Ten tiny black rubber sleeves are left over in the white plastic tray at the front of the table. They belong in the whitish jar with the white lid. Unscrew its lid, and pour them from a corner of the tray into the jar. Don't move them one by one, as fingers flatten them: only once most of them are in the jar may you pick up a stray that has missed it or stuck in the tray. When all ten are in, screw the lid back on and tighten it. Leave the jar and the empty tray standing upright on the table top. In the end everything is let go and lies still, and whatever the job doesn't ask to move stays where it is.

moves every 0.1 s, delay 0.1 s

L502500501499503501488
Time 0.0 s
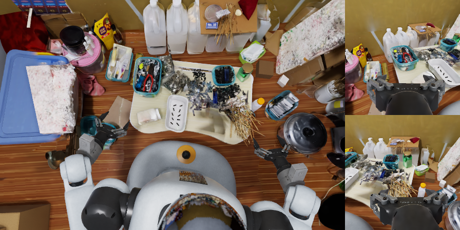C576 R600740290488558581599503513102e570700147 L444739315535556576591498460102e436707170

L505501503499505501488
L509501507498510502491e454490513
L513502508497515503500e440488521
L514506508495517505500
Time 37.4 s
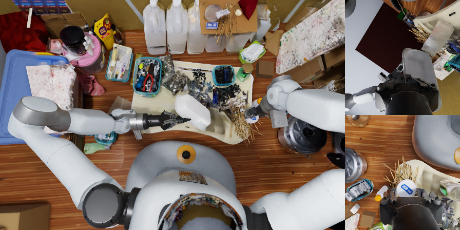C576 R588741310500600500401500490057e604589264 L521729306600494503501558581004e394660291

L502498501
L502498501
L501498501
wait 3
L500496500497499500497
L499493500494498500497
L497489501490497499497
L495486502486495498497
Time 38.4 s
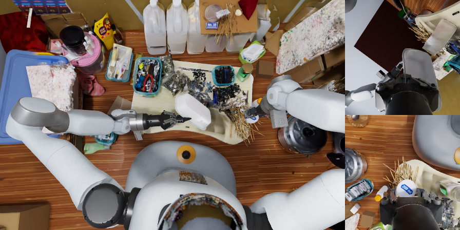C576 R588741310500600500401500490057e604589264 L521727307600494506499563578004e393659290

L493485503484494498497
L493485502482494498497
L492488503482493498497e492487490
L491490503483493498497e494487492
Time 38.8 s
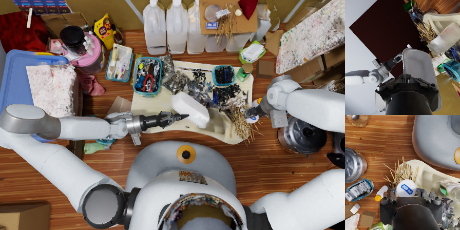C576 R588741310500600500401500490057e604589264 L518721310598494517494580560004e388656284

L490495502483495498497
L489498504482494498497
L488500505482493498497
L488500504482493498497e494491490
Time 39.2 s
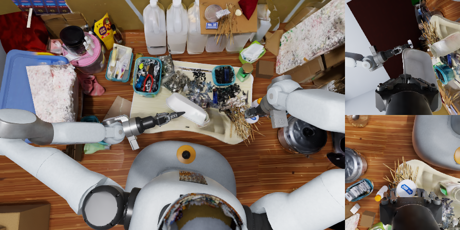C576 R588741310500600500401500490057e604589264 L514720312596498528491593537004e385652279

L488501504483494498497e495490491
L489500503483494498497
L488501505482493498497
L488500504482493497497
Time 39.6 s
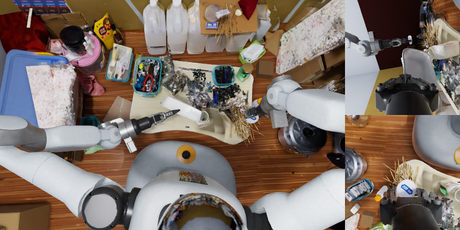C576 R588741310500600500401500490057e604589264 L509721315593504537491599511004e381650273

L488500505483493497497
L488500505483494498497
L489500505483494498497
L488500506483493497497
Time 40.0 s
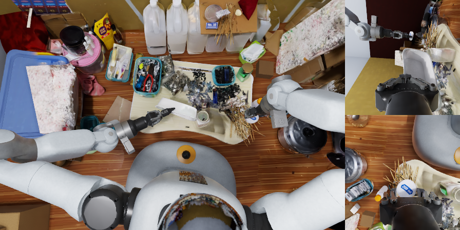C576 R588741310500600500401500490057e604589264 L504723317589513544494598484004e377649262

L489502504483493497497
L488503504483493498497
L489502504483493498497
L489501505483493497497
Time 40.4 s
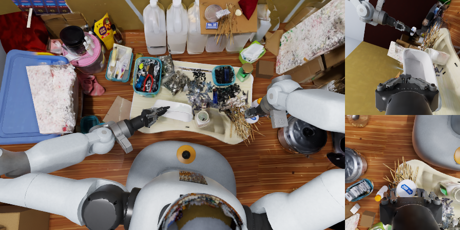C576 R588741310500600500401500490057e604589264 L498725319584524549499591458004e373650250

L489501505484494497497
L489502506484493497497
L489501507484493498497
L489502506484494498497
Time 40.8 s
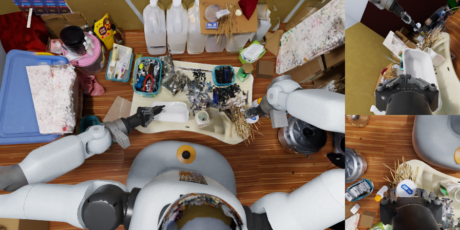C576 R588741310500600500401500490057e604589264 L493728321580534550507577436004e372653238

L488501507484493498497
L487503507484493498497
L488505507484493498497
L487509507484493498497
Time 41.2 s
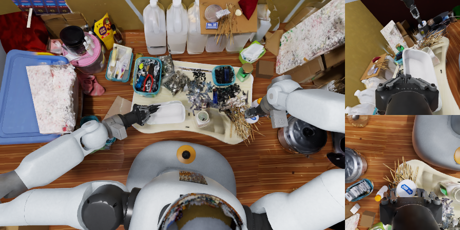C576 R588741310500600500401500490057e604589264 L489730322576545547516558420004e372655232

L485515508484493498497
L483521509483493499497
L482525509483493499497
L482526509484493499497
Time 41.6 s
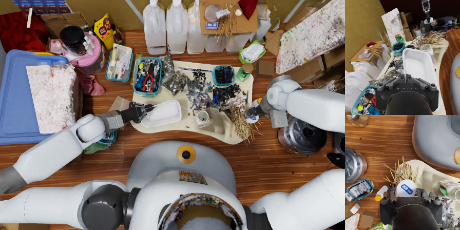C576 R588741310500600500401500490057e604589264 L483737325573554542526535410004e372654235

L482528508483493499497
L482529508482493499497
L481530508483493499497
L481531507483493500497
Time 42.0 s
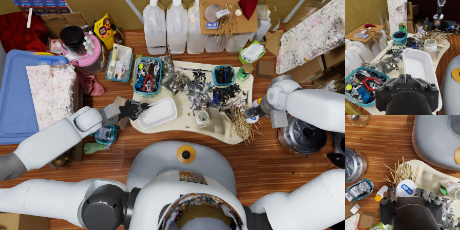C576 R588741310500600500401500490057e604589264 L477747328571562535536511407004e373651246

L485535504482493500497
L489535504484494499497
L491527501490497500497
L492523501493498501497
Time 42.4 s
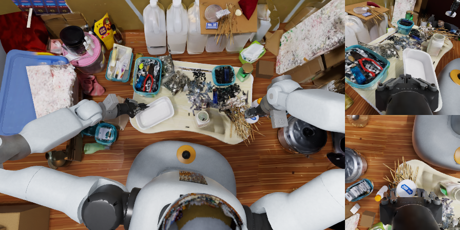C576 R588741310500600500401500490057e604589264 L473759329569567526544489411004e376647260

L496520501494497500497
L496519501495498500497
L496515501496498500497
L497512501
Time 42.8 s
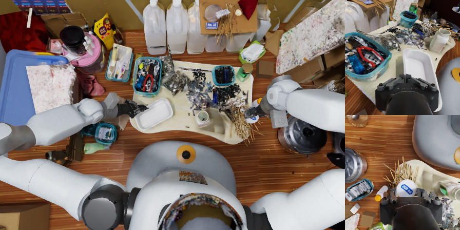C576 R588741310500600500401500490057e604589264 L472766329568569522547482414004e379647267

L498509501
L498508501499500500497
L498507502
L499506502
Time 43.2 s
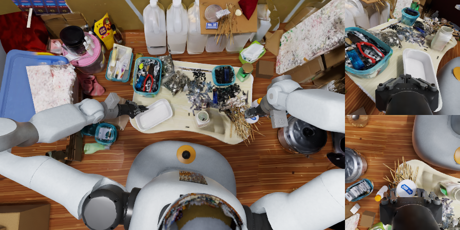C576 R588741310500600500401500490057e604589264 L472770329568570521547480414004e380647271

L499506501
L499506501
L498505502
L497504501
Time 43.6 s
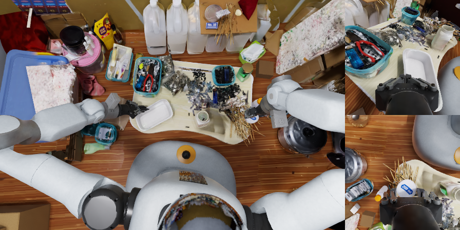C576 R588741310500600500401500490057e604589264 L472771330569569521547479414004e381648272

L497503500
L497502500
L497502500
L497502500
L497502500
L498502500
L498502500
L498499500500500500523
L498496500500500500523
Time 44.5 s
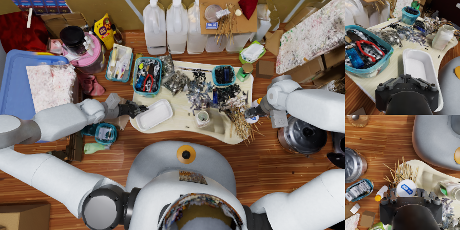C576 R588741310500600500401500490057e604589264 L471772330569570521547480414006e381648272

L499484499500500500519
L502472499500501500506
L513470496501504503500
L522472494501507506500
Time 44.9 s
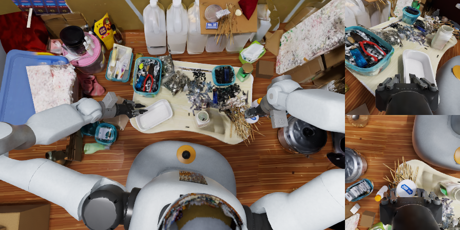C576 R588741310500600500401500490057e604589264 L469767329566572521548481414026e379646268

L534479489501510508500
L539486489502512510500
L532491489501509507500
L531492489501509507500
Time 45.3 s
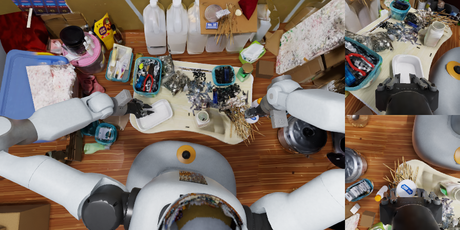C576 R588741310500600500401500490057e604589264 L479762325558580514539488409026e381642272

L533495487500510511500
L532492489500509507500
L531492489501510507500
L532496487501511511500
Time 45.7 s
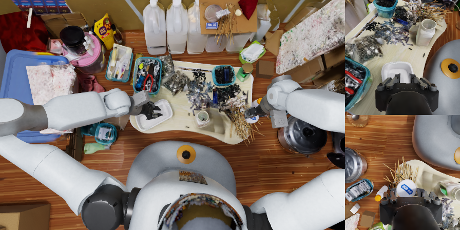C576 R588741310500600500401500490057e604589264 L489762321548588508530493405026e390638284

L531493487500510507500
L529496486500509508500
L531499485500510512500e557476542
L530496487500510507500e554473534
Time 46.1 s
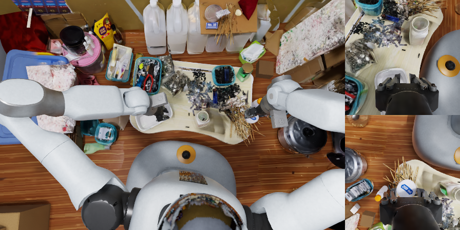C576 R588741310500600500401500490057e604589264 L499761317535594504519497402026e403634297

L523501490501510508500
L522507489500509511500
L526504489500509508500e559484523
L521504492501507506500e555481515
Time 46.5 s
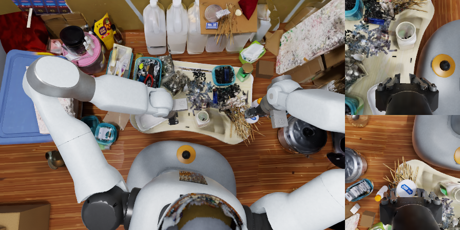C576 R588741310500600500401500490057e604589264 L509763312522598500506499400026e425627310

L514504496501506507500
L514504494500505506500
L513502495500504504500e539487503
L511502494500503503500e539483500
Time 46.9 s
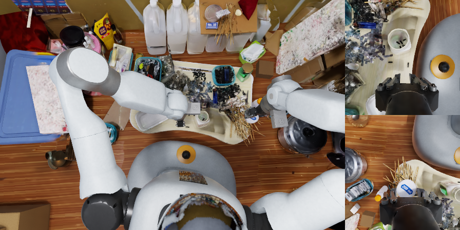C576 R588741310500600500401500490057e604589264 L514765310513599500499500400026e443623314

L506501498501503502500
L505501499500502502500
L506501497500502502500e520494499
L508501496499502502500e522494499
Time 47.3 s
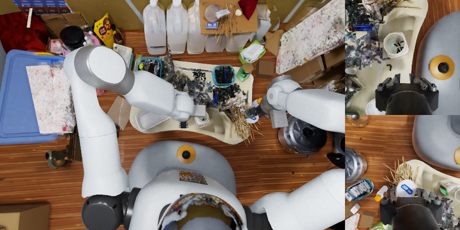C576 R588741310500600500401500490057e604589264 L517766309510600500496501400026e453620314

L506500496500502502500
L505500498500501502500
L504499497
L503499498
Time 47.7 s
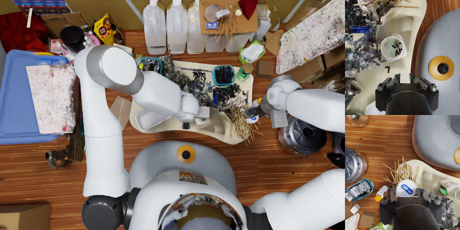C576 R588741310500600500401500490057e604589264 L518767309507600500493501400026e459619314

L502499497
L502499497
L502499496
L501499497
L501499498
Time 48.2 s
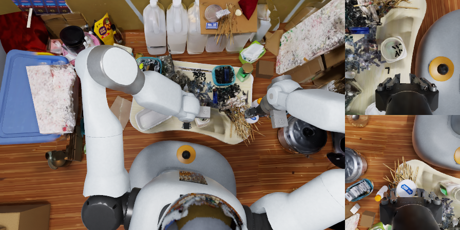C576 R588741310500600500401500490057e604589264 L519767308507600500493500400026e459619314

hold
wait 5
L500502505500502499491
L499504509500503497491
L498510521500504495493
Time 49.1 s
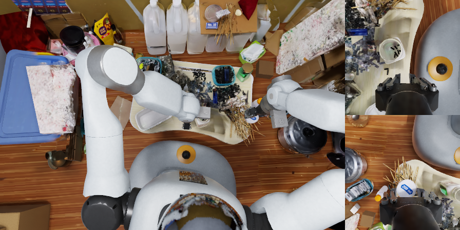C576 R588741310500600500401500490057e604589264 L519767308508600499491500400022e459619314

L497514526499505494500
L497510520500502496500
L497509518500502497500
L499511517499504496500e485515504
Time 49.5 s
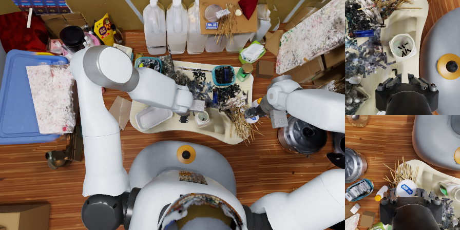C576 R588741310500600500401500490057e604589264 L519770316515599497484500401018e455621315

L497512520500503496500e482518505
L499507512500501497500
L501507507
L501508507500501498500
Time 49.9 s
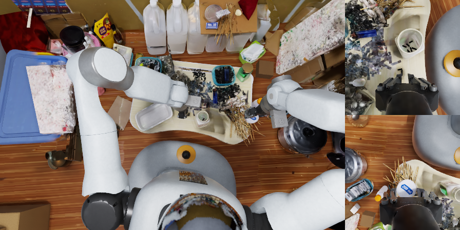C576 R588741310500600500401500490057e604589264 L519773321519598496480500402018e451626316

L500509506e491514503
L498507504e490513502
L500506502
L501506501
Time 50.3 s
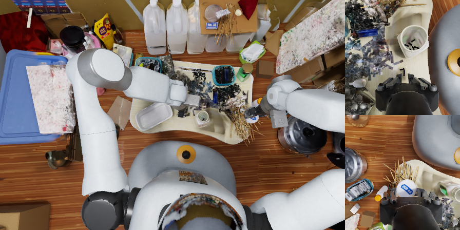C576 R588741310500600500401500490057e604589264 L519776322520598496479500402018e449630317

L500508501
L501506501
L500505502
L500505502e494509501
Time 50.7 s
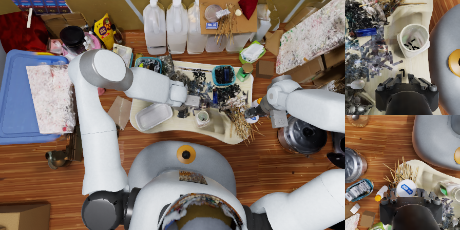C576 R588741310500600500401500490057e604589264 L519778322520598496479500402018e449632318

L500504502e494508501
L500502501
hold
hold
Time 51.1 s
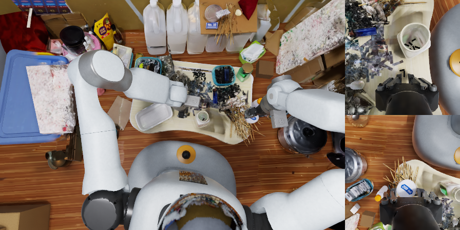C576 R588741310500600500401500490057e604589264 L519779323520598496479500402018e448633318

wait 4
L501501500
L501502500
L501503500
L501503500
L501503500
L501502500
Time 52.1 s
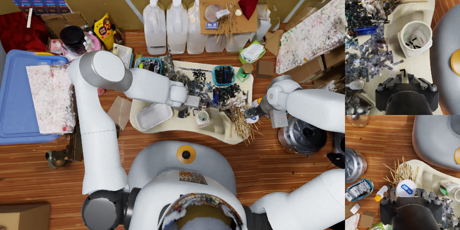C576 R588741310500600500401500490057e604589264 L519780323520598496480500402018e448634318

L501503500
L500500500
hold
L500499500
hold
L500499500500500500488
L500499500500500500488
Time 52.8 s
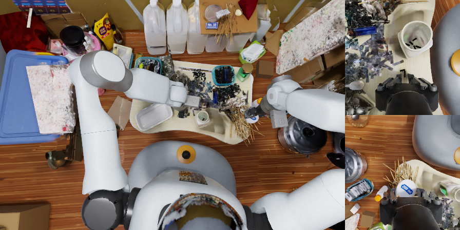C576 R588741310500600500401500490057e604589264 L519780323520598496480500402016e448635318

L500499500500500500493
hold
L499499499
L499499499
L499495500
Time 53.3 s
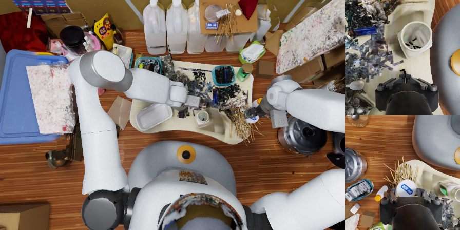C576 R588741310500600500401500490057e604589264 L519780323520598496480500402004e448634318

L499492500
L498484501
L498477500
L499472501
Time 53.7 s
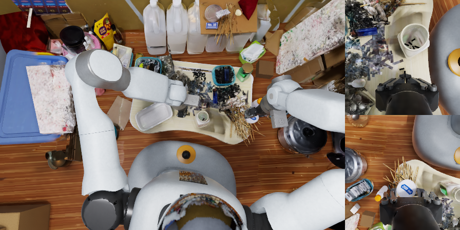C576 R588741310500600500401500490057e604589264 L518775323520598496480500402004e447631317

L498472500
L499478501
L500485501
L500493500
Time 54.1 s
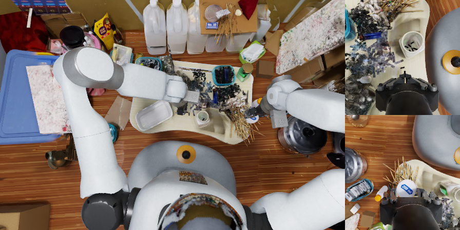C576 R588741310500600500401500490057e604589264 L518766323520598496480500402004e444624315

L500498499
hold
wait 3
L502492499
L503484499
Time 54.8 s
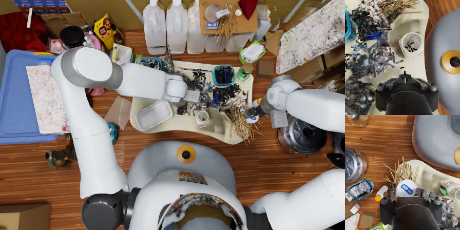C576 R588741310500600500401500490057e604589264 L518765323520598496480500402004e443622314

L508469498
L511460496
L522465493e514472490
L528475489e523478494
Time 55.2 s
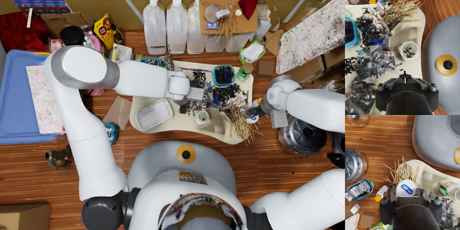C576 R588741310500600500401500490057e604589264 L521753321520598495481499402004e443615311

L519488492
L518496493
L522501492
L523502491e523500502
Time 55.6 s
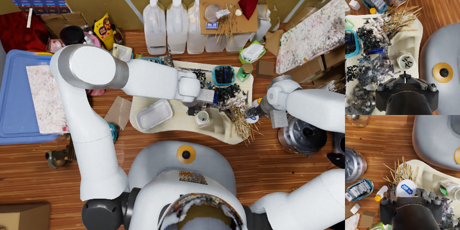C576 R588741310500600500401500490057e604589264 L529748317520598496480500402004e450611310

L517506495e520502502
L511509498
L509509498
L506509498
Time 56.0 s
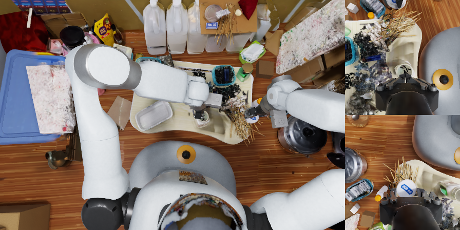C576 R588741310500600500401500490057e604589264 L536751315520598496480500402004e457612311

L504509500
L502508501
L502508501
L501507502
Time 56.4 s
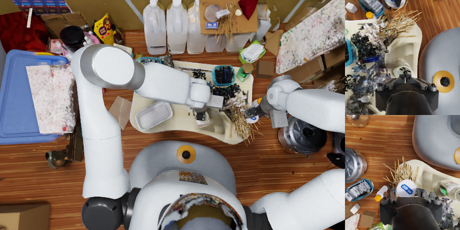C576 R588741310500600500401500490057e604589264 L537754314520598496480500402004e459615312

L501507501
L502507501
L502505501
L501503501
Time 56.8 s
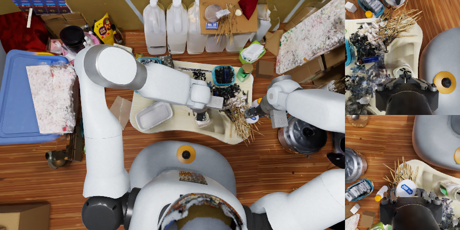C576 R588741310500600500401500490057e604589264 L538756314520598496480500402004e460616313

L500501502
hold
hold
hold
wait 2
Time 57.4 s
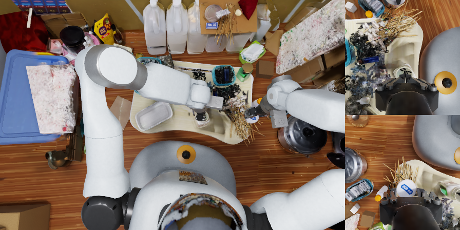C576 R588741310500600500401500490056e604589264 L538756314520598496480500402004e460617313

hold
hold
L500500500500500500507
L500500500500500500507
L500500500500500500505
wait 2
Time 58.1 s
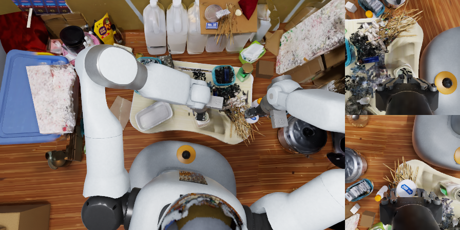C576 R588741310500600500401500490056e604589264 L538756314520598496480500402010e460617313

hold
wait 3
L499496500
L498492500
L496484501
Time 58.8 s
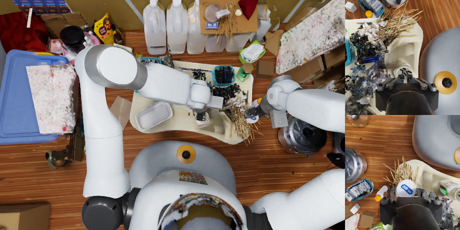C576 R588741310500600500401500490056e604589264 L537756314520598496480500402010e459616313

L494477502
L486478507500496500500
L479483511500492500500
L471495514500489500500
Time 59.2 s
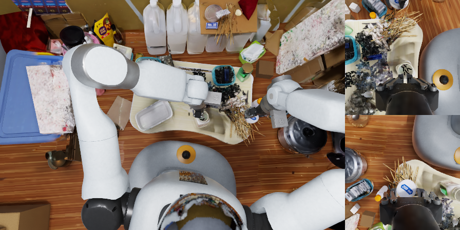C576 R588741310500600500401500490056e604589264 L534749316521598496483500401010e454611310

L468503516500488500500
L477505509500492501500e493493495
L487516505500495501500e505500501
L489527506501496500500
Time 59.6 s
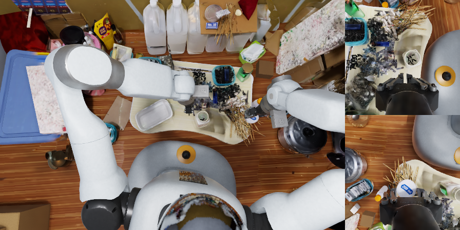C576 R588741310500600500401500490056e604589264 L524750322521598499497500400010e447611310

L491537504500497500500
L496537501
L500531500
L499526501
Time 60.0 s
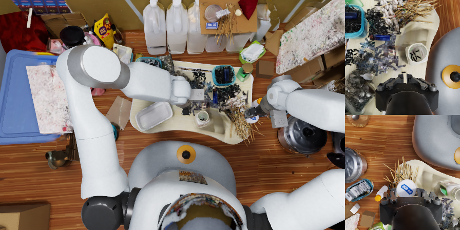C576 R588741310500600500401500490056e604589264 L522763323521598500499501400010e450618313

L500521501
L500518501
L500515501
L500512501e496515504
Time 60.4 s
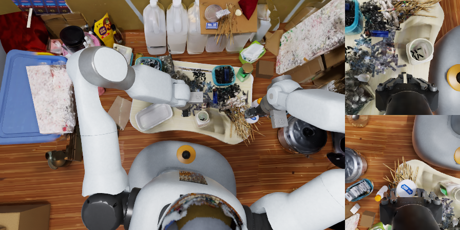C576 R588741310500600500401500490056e604589264 L522771323521598500499500400010e452624316

L500508501e494513503
L501506500
L501506501
L501506501
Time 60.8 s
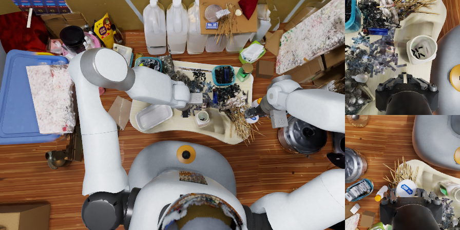C576 R588741310500600500401500490056e604589264 L522774323521598500499500400010e451628317

L501506501
L500506501
L499504500
L500502500
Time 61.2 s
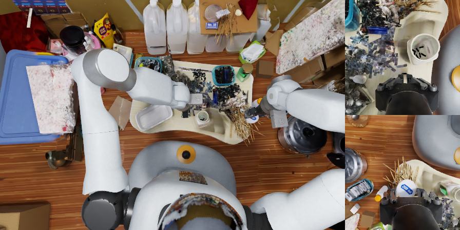C576 R588741310500600500401500490056e604589264 L522777323521598500499500400010e452630317

hold
hold
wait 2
L501501501500499500518
L501503501500499500518
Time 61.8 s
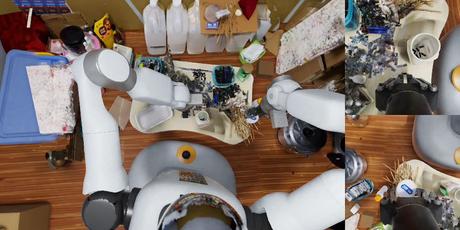C576 R588741310500600500401500490056e604589264 L522777324521598500500500400012e452631318

L501504501500500500513
L501505501
L501504501
L500503500e496507501
